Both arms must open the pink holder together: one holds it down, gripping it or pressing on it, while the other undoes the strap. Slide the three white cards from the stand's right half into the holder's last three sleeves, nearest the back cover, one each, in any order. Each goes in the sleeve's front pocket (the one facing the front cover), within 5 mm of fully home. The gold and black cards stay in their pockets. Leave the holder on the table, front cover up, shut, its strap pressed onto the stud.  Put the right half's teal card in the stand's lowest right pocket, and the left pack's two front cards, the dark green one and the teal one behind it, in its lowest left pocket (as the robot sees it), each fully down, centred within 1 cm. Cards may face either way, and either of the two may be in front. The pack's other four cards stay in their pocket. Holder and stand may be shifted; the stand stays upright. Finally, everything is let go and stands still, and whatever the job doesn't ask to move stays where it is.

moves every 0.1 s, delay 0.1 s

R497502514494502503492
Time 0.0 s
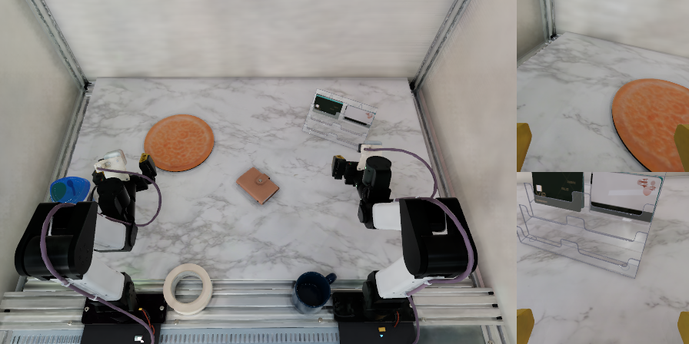C559 R576720396503542591600503495093 L415711391482517597597489520093

R495503529488505505492
R495501531489505506500
R492501533486507506492
R490509529481508507492
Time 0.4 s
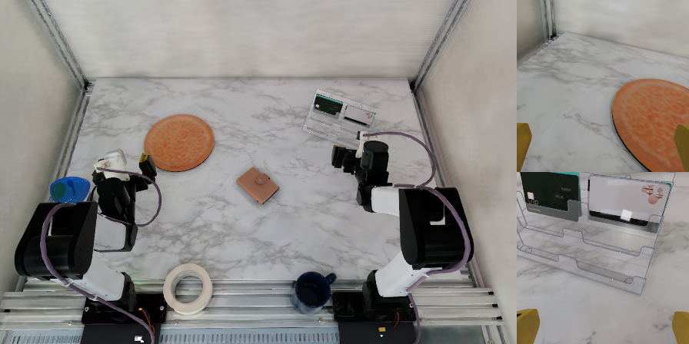C559 R575719404504548587600506492084 L415711391482517597597489520093

R487511532477510507488
R487511529477512507492
R492513513481510505500
R493516506479510503491
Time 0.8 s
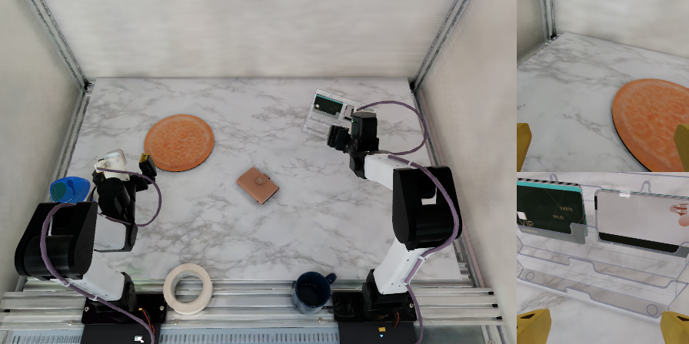C559 R571718417506562578598511484071 L415711391482517597597489520093

R493515503479511502491
R492510507482510501495
R490507504483510501491
R493509499483510500491
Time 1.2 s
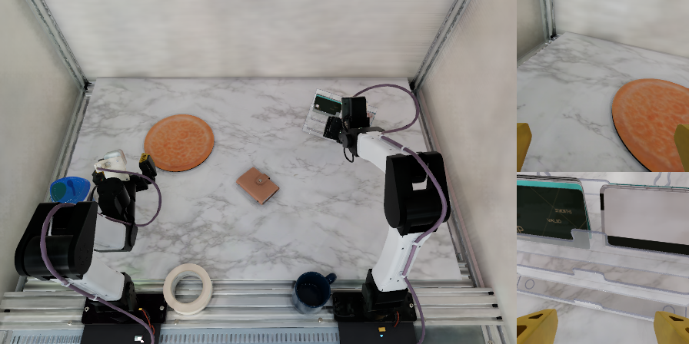C559 R569720422509574567596511475060 L415711391482517597597489520093

R493508499484510499495
R494508497486508499500
R494507495486508498491
R494506494485509497491
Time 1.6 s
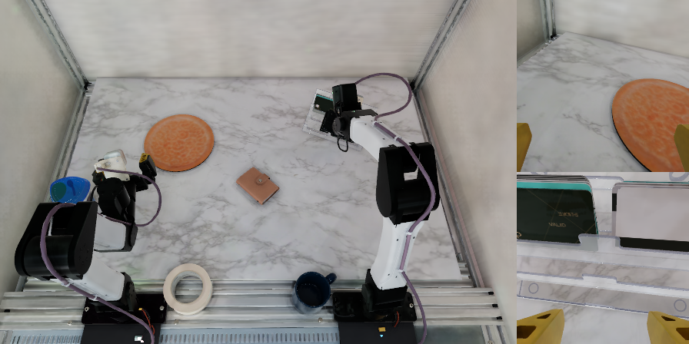C559 R566721424512582557594509467051 L415711391482517597597489520093

R493505495485510496495
R494505493486509496500
R498506490489507497500
R502507488492505497500
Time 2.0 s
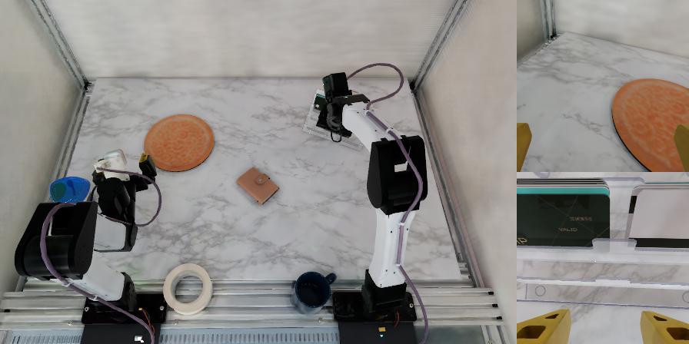C559 R564721426516587547592505460045 L415711391482517597597489520093

R503506490494503497500
R502504494496502497500
R501503496497502497500
R500502498498502498500
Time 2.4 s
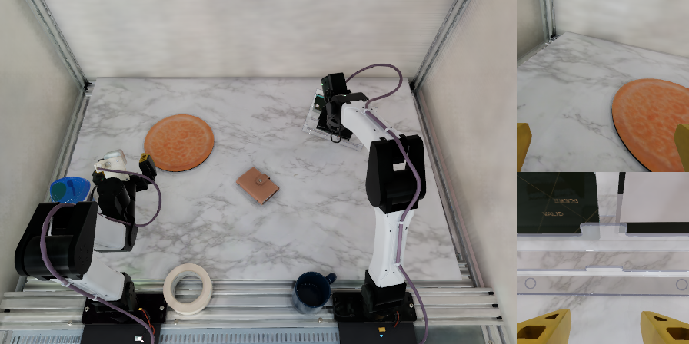C559 R564722423518589543591501458045 L415711391482517597597489520093

hold
hold
hold
hold
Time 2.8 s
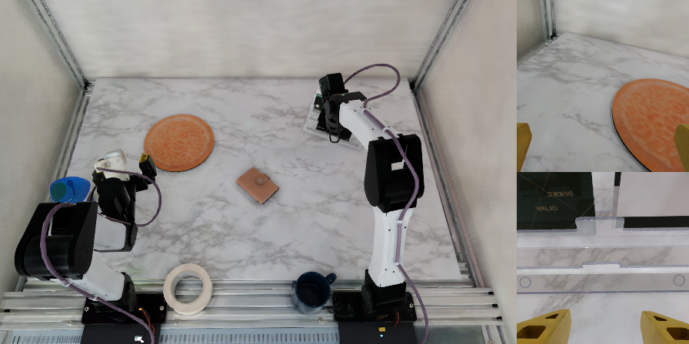C559 R564722423520589541590499457045 L415711391482517597597489520093

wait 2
R500507504
R501513506
R501515508
R501514509
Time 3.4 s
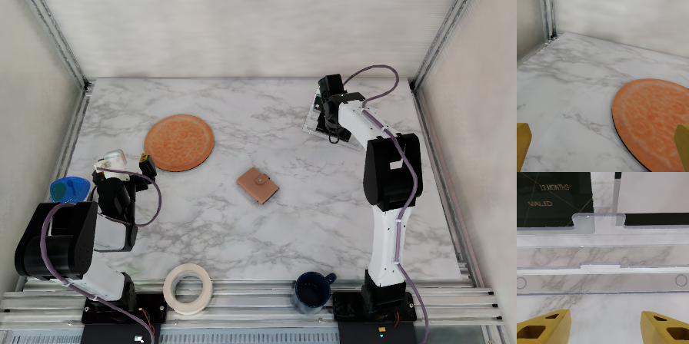C559 R564725423521590539590498457044 L415711391482517597597489520093

R501510510503499501500
R502507511504499501500
R502507509503499501500
R503509507
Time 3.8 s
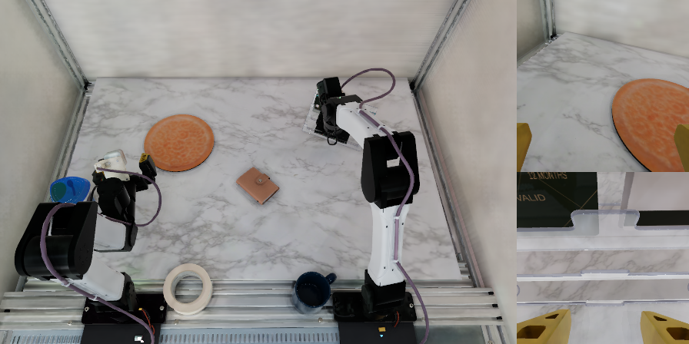C559 R564728424521589540590498457044 L415711391482517597597489520093

R504510506
R504511506
R504509505
R503507503
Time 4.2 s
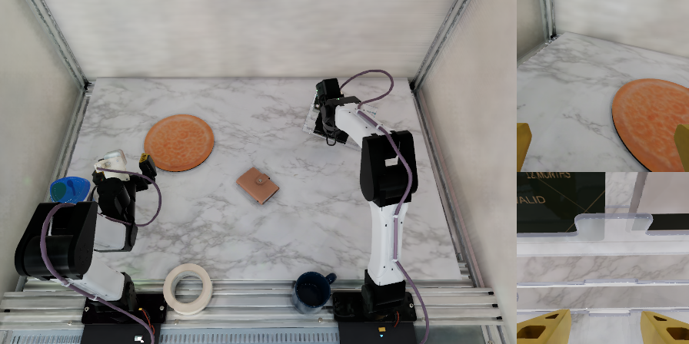C559 R564730425521589540590499457044 L415711391482517597597489520093

R503505502
R503505501
R504505501
R504505501
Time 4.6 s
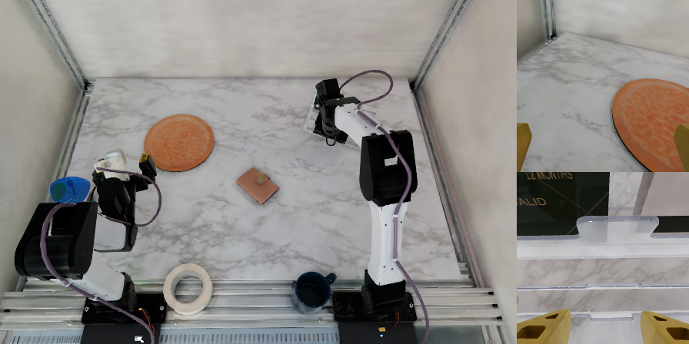C559 R564731426520589541590499457044 L415711391482517597597489520093

R503505500
R503504499
R502502500
hold
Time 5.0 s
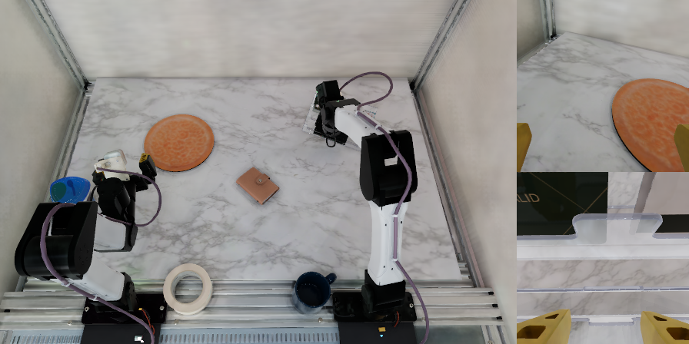C559 R564732426521589541590499457044 L415711391482517597597489520093

hold
hold
hold
hold
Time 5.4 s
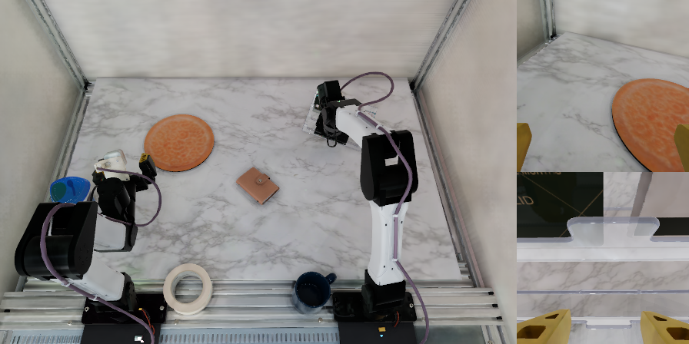C559 R565732426520589541591500458044 L415711391482517597597489520093

hold
hold
R500501500500500500478
R501503500500500500478
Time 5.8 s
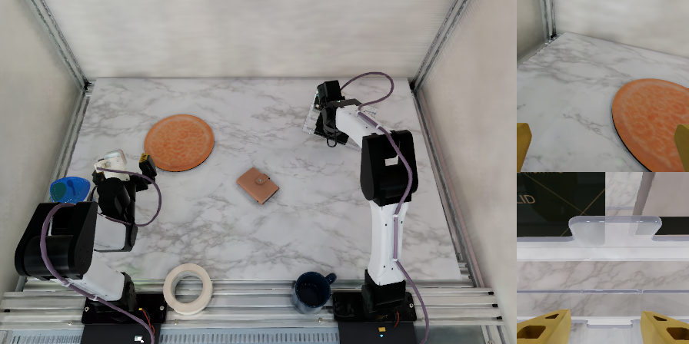C559 R564732426520589541591500458039 L415711391482517597597489520093

R501502500500500500488
R501502500500500500495
R501502500500500500495
R500502500500500500495
R500502500500500500505
R500502500
R500502500
R500502500
R500502500
R500502500
R500502500
R500502500
R500502500
R504501491499499500500
R508500483
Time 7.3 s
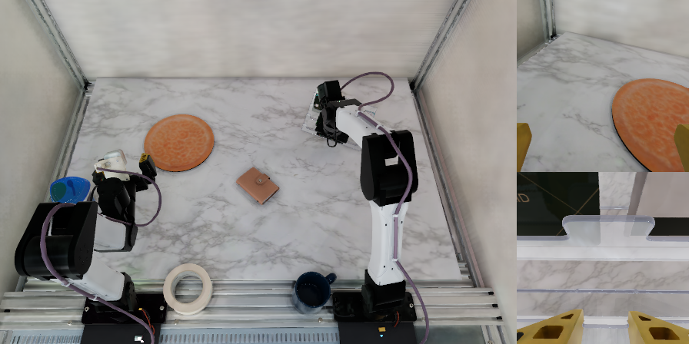C559 R564732426519589542591500458028 L415711391482517597597489520093

R513500470499496500500
R518500460497494500500
R521500453496493500500
R521499453496492500500
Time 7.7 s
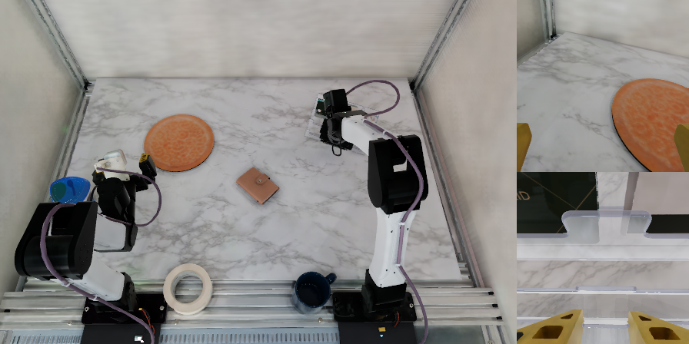C559 R568732420518587546593501462028 L415711391482517597597489520093

R518498453496491500500
R516498453496490500500
R515497453496490500500
R515497453496490501500
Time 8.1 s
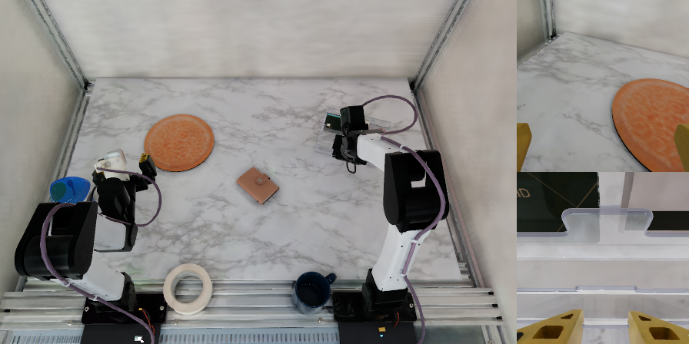C559 R574732407515587547595500469028 L415711391482517597597489520093

R514497453496489500500
R513496457496489500500
R508497466496491500500
R506496471497492500500
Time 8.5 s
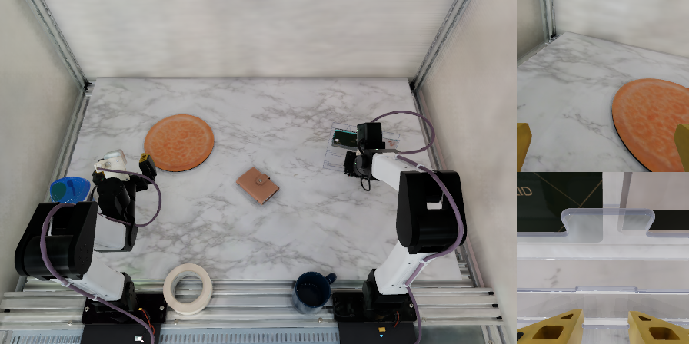C559 R580732394511588547597500477028 L415711391482517597597489520093

R505496474497493500500
R505496473497494500500
R505496476497494500500
R503496480497495500500
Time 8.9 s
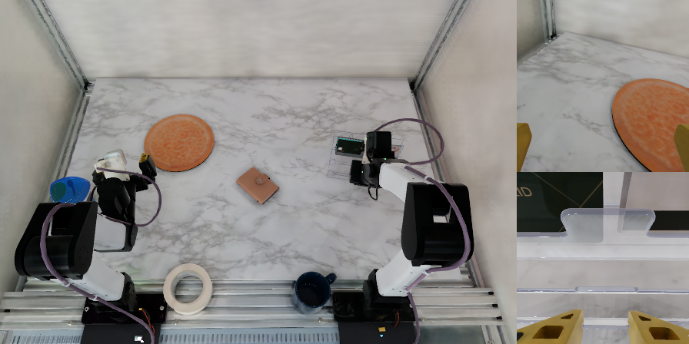C559 R582733388508588547598500483028 L415711391482517597597489520093

R502496482497496500500
R501496483497497500500
R502496482497498500500
R502496481497498501500
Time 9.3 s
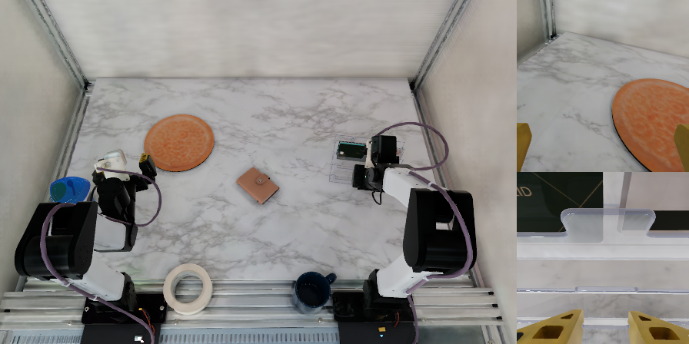C559 R583733385507588547599500486028 L415711391482517597597489520093

R503496481497498501500
R502496484497499501500
R500496487
R498496489
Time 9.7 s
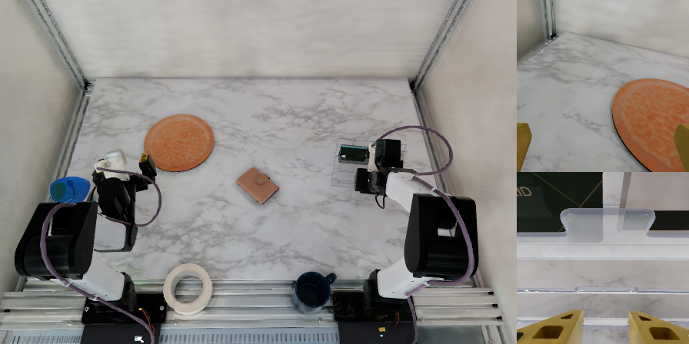C559 R584733383506588547599500487028 L415711391482517597597489520093

R498496490
R498496489
R498496490
R499495491
R499496494
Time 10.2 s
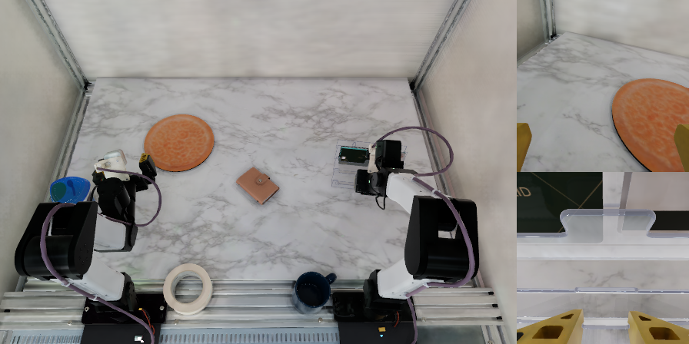C559 R584732381506589546599500488028 L415711391482517597597489520093

R499497498
R499497501
R500497503
R500497503
